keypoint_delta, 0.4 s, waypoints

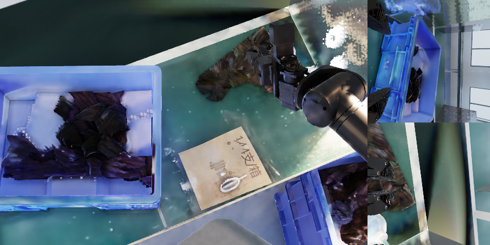R 190 1063 566, -17 67 73, 97 1 23, 15. L -260 911 29, -24 29 93, 96 -3 26, 92. Camera 1101, 0 95 32, 100 0 0

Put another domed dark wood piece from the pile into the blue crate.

R499521499505501499496501497
